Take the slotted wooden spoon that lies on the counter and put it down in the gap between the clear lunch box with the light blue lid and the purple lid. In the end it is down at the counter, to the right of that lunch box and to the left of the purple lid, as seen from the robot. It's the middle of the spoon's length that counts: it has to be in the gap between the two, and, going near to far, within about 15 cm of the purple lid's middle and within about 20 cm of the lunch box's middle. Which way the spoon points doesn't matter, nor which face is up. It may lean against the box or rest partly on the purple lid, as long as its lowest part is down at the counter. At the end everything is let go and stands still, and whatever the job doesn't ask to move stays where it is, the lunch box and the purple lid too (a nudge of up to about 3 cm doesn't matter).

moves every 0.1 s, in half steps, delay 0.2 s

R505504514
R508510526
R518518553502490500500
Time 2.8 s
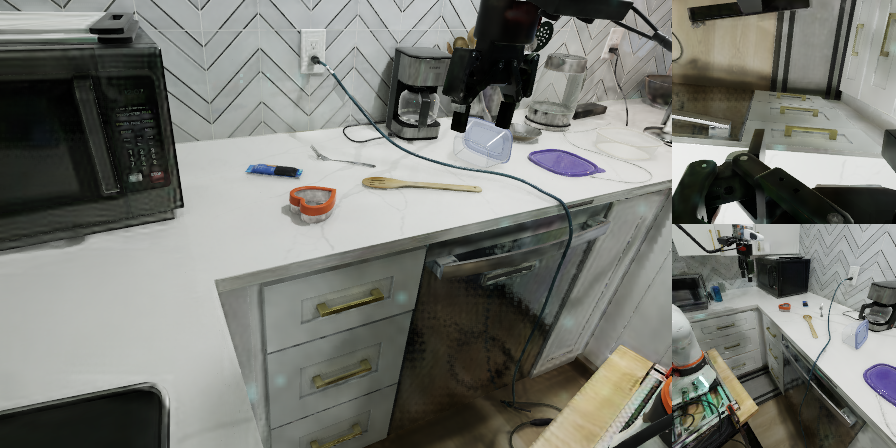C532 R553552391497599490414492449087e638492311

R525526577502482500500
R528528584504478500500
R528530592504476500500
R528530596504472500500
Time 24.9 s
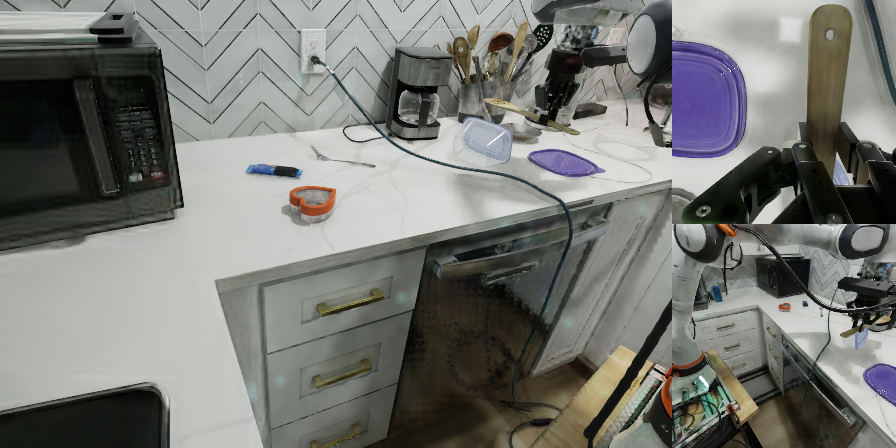C532 R638581507501600500412501453025e621514387

R522568527
R514576527502494504490
R504584524502494504490
R497590516502492504490
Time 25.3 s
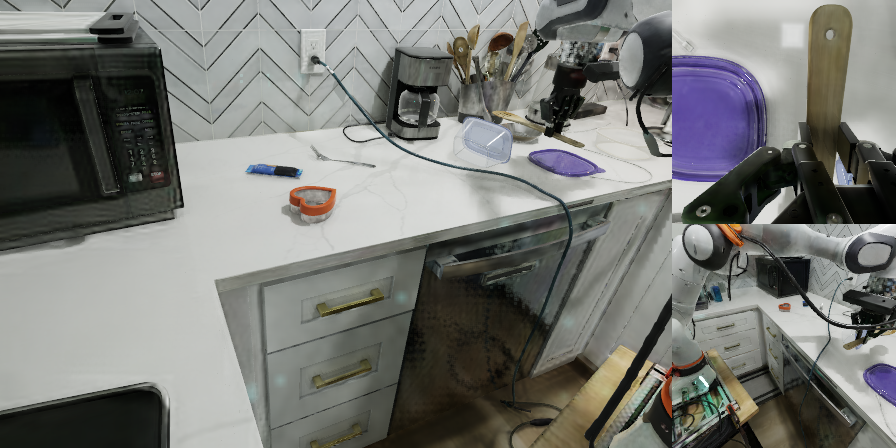C532 R644589509501600498410500457025e623518391

R491580511502492506490
R488570507502492506490
R488556507504494506490
R490544505504494506490
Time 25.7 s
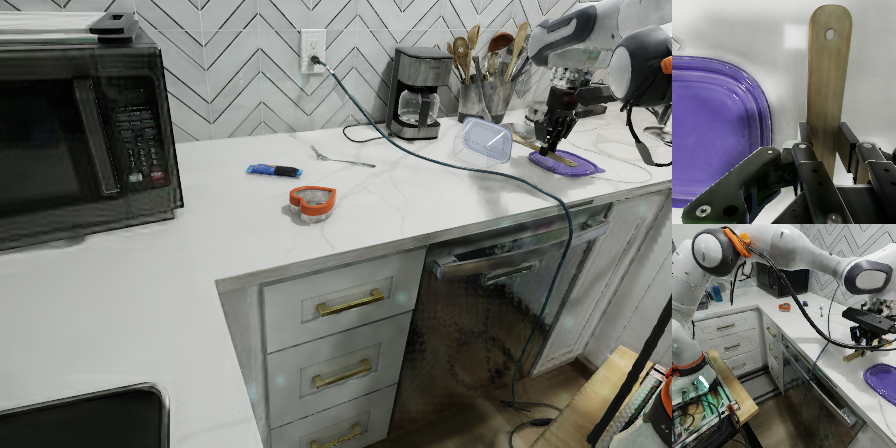C532 R646604511502600497410501457025e623522394

R490532505504494506490
R490526505504492506490
R488522505504492506490
R488520505502492506490
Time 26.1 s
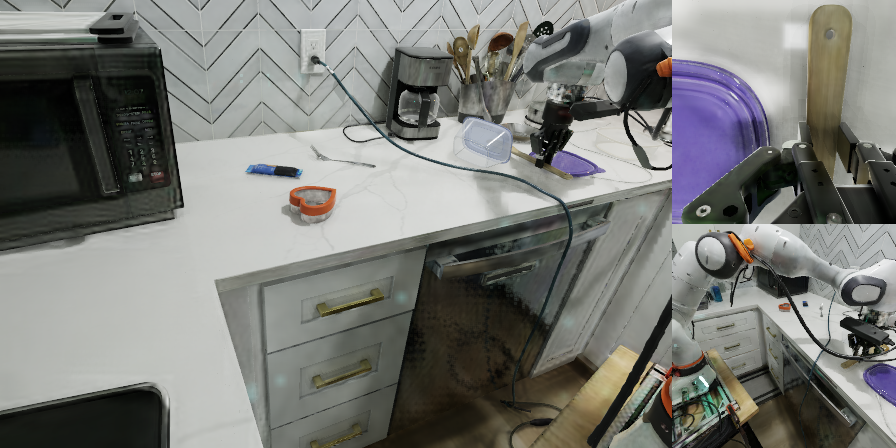C532 R646612511502600497410501457025e622524395

R488518505502494506490
R490516507502494506490
R490516507504494504490
R490516507504494504490
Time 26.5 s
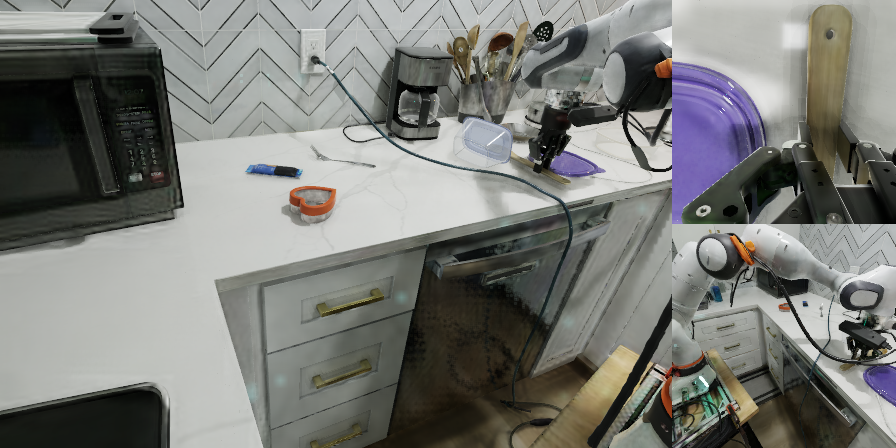C532 R646615511502600497410500457025e622524396

R490512507504494506490
R490508505502494506490
R490506503502494504490
R492506503502492504490
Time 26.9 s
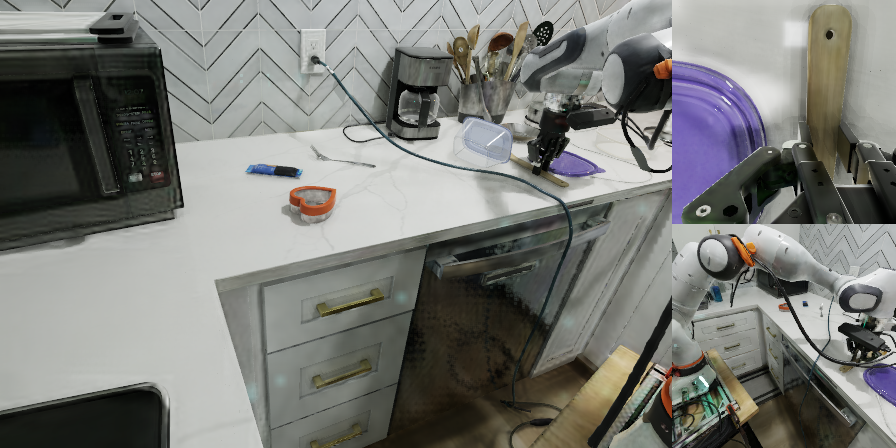C532 R646617512502600498410501457025e622525396

R492506503502492504490
R492506503502494504490
R492504501500494504490
R492504501
R494504500
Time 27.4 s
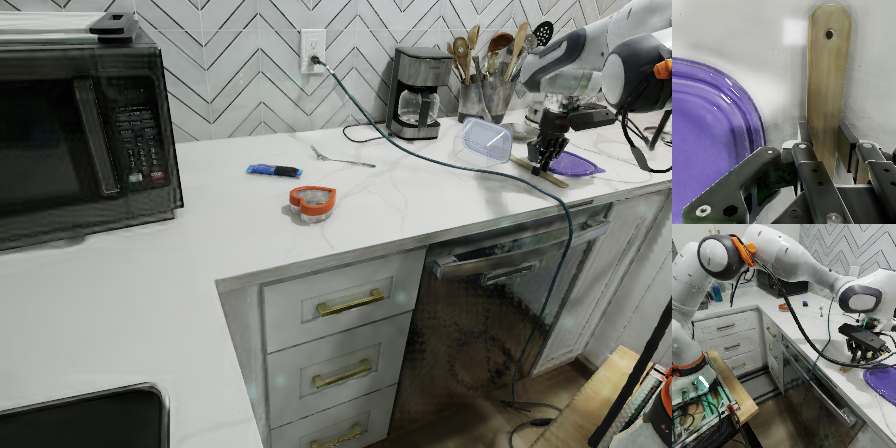C532 R646617512501600499411500455025e622525396

R496504500
hold
hold
hold
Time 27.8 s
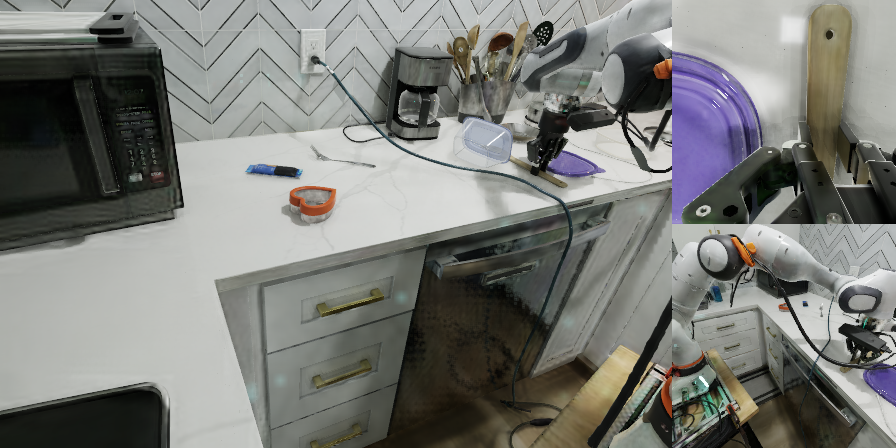C532 R645617512500600499411499454025e622525396

R500500500
R500496500
R500496500500502500514
R500496500500502500514
R500496500500502500514
R502496500500500498509
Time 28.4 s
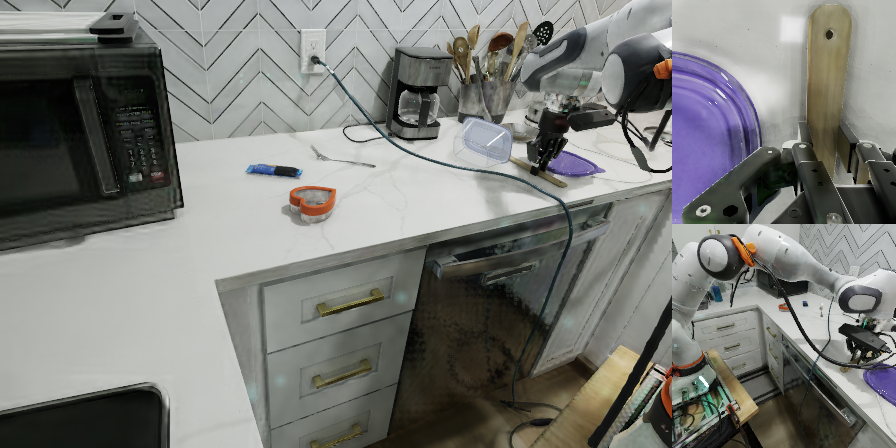C532 R645617512499600499411499454027e622525396

R504494500
R504494500
R504494500
R504494500
R504494500
R504494500
R504494500
R502484500
R502474500
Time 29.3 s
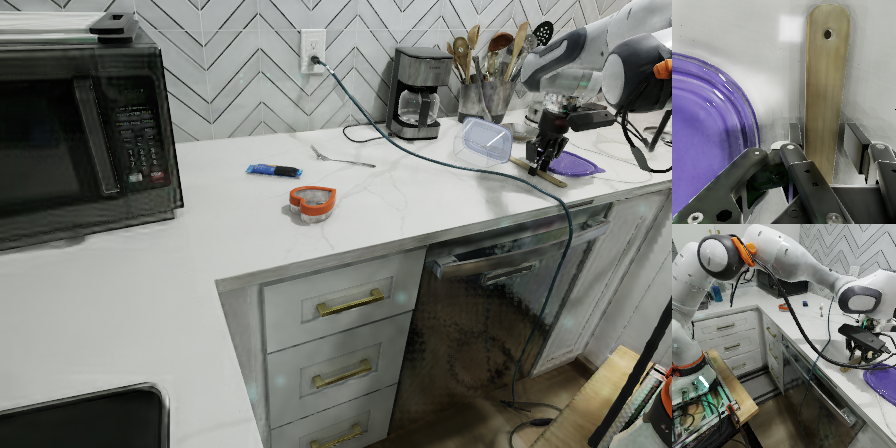C532 R645617512499600499411499454039e622524396

R500444498
R500420496
R505392480498502502540
R510374463496502502540
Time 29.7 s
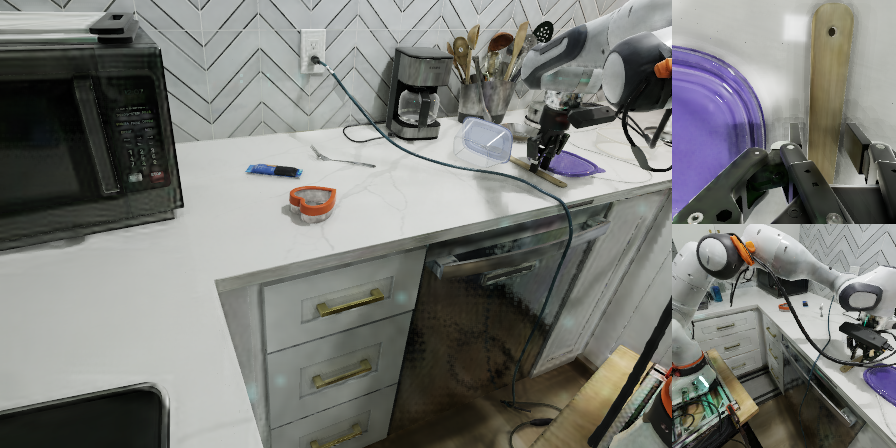C532 R645614513500600501412501453039e622523395

R513382455494504502540
R513396451494502502538
R507428457494502502529
R504454464494502502521
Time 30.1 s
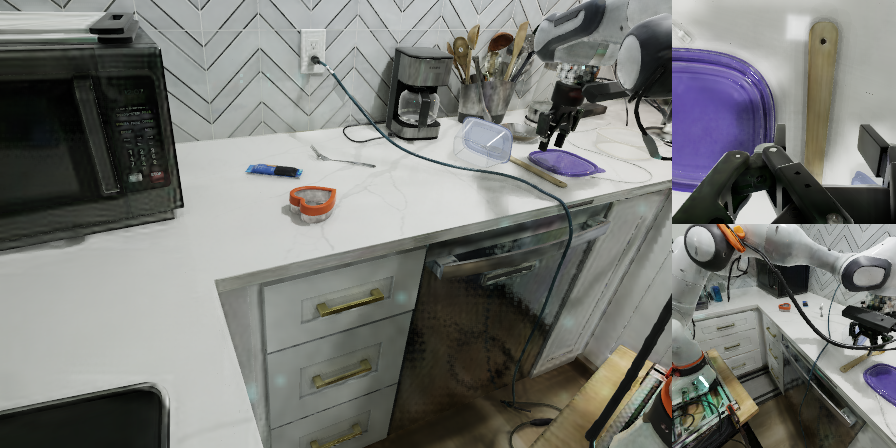C532 R647597510501600501412501453062e623518391

R500480472494502502513
R498496476494502502500
R497502478494502502500
R497502478494502502500
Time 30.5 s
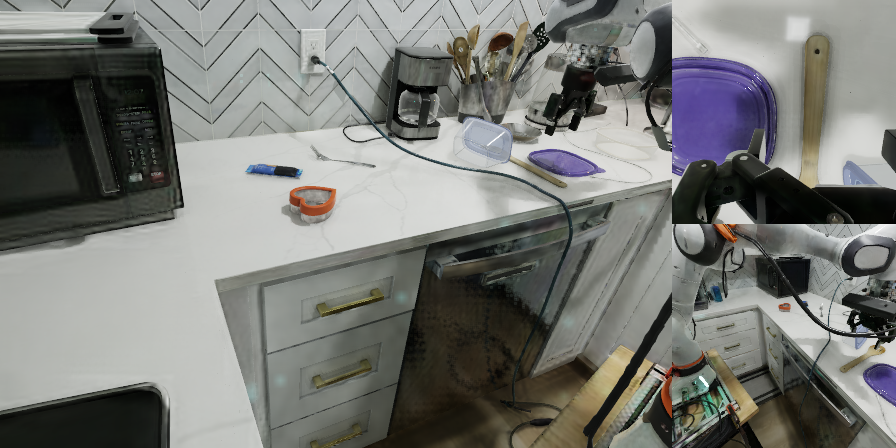C532 R649589508501600502411501454088e624515388

R497500480494502502500
R497498480494502502500
R497498482
R497496488
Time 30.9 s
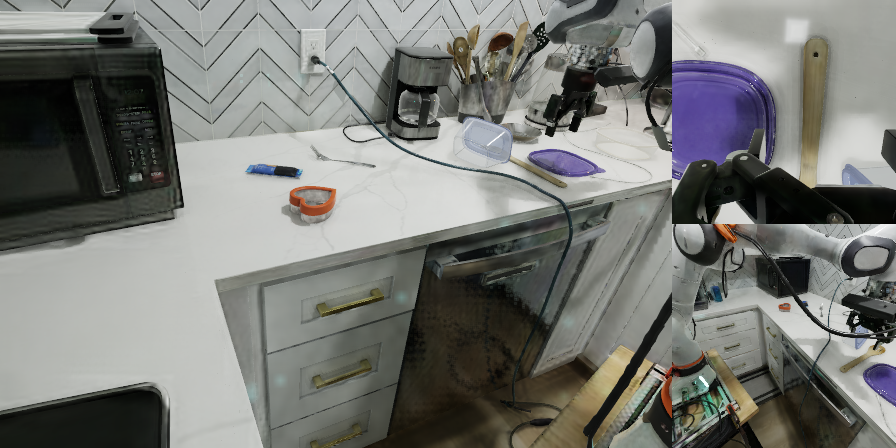C532 R649590507500600500411501454087e624514388

R497496492
hold
hold
hold
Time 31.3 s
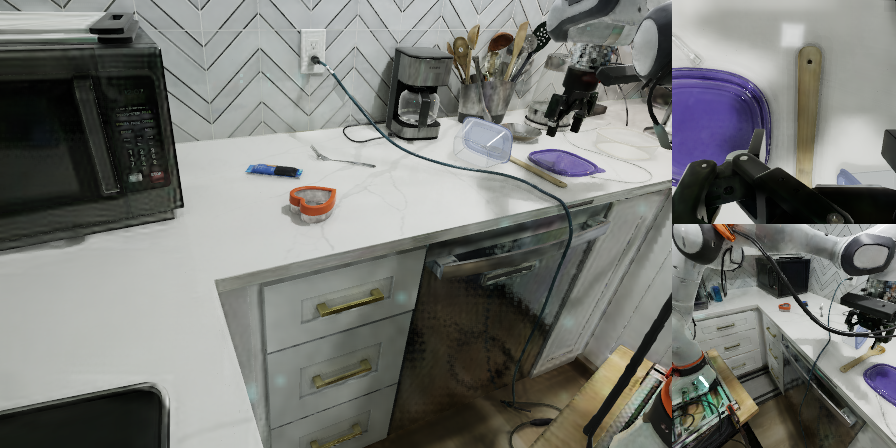C532 R648589505500600499411499454087e624514387

hold
hold
hold
hold
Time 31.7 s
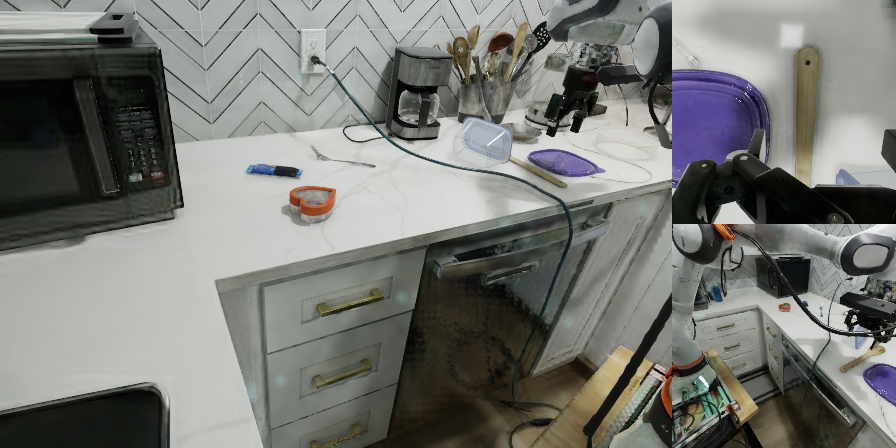C532 R648589505500600499411499454087e624514387

hold
hold
hold
hold
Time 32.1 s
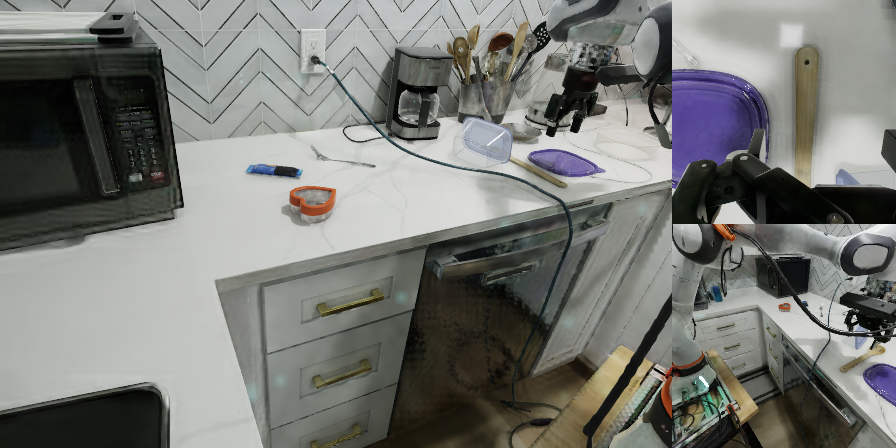C532 R648589505500600499411499455087e624514387

hold
hold
hold
hold
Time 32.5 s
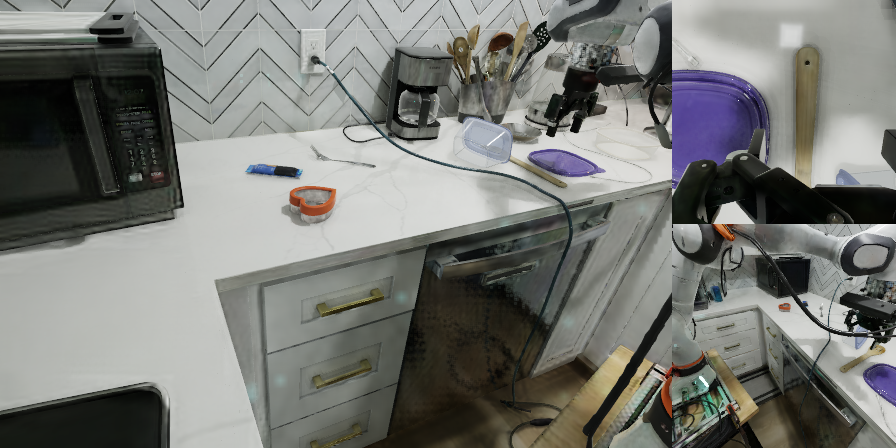C532 R648589505499600499411499455087e624514387

hold
hold
hold
hold
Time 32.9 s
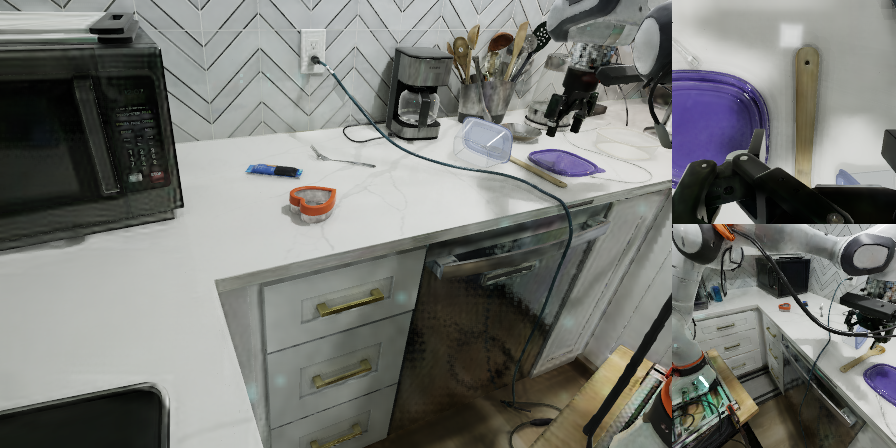C532 R648589505499600499411499455087e624514387

done
